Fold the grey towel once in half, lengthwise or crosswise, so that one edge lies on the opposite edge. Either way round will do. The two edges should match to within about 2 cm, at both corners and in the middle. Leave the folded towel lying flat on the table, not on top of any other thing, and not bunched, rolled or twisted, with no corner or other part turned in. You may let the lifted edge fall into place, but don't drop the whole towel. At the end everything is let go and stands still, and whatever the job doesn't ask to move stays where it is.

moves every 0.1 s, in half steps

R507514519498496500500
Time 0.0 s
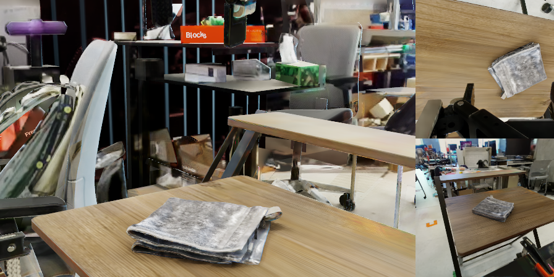C512 R499505370501596529427481566088e395396314

R516528539494492499500
R525544561492488499491
R537556577490484496491
R542558581490484496493
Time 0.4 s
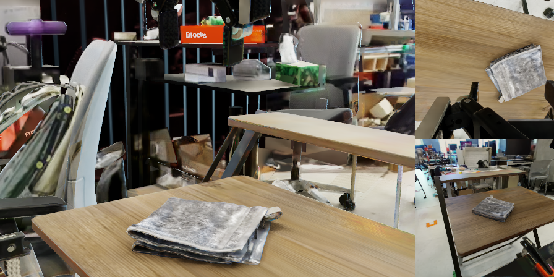C512 R500510377500597525424484563078e400396319

R546562582490482498494
R548562582490482498494
R549560578490482496500
R548562580492482497495
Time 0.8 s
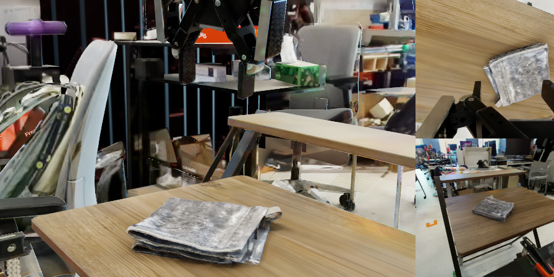C512 R504519388499598519419488557072e410399329

R546562580492482497494
R545560578492484497495
R545564578492484497494
R545566578492482497494
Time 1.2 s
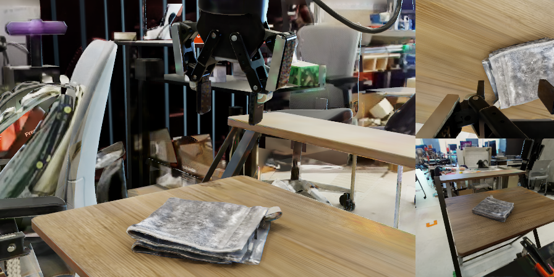C512 R508526396499599515415491552065e417402338

R543566575492482497500
R543570573490482496495
R545572574490482496495
R544570570490482496500
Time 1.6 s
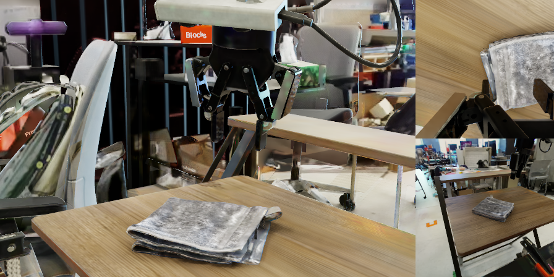C512 R512537407498599510411493545055e426410349

R544574570489480494494
R545574566489480494494
R541570563490480496495
R535554548492486497500
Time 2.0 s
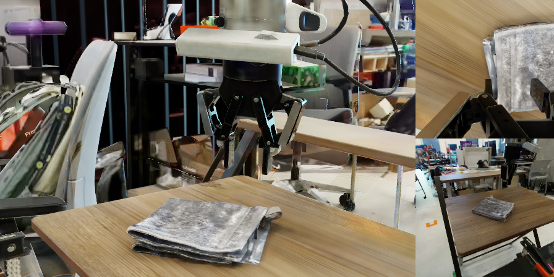C512 R515547416498600505408496539049e432418358

R532546541494488497494
R527538533494488497494
R524534530494488497495
R520530527494488497500
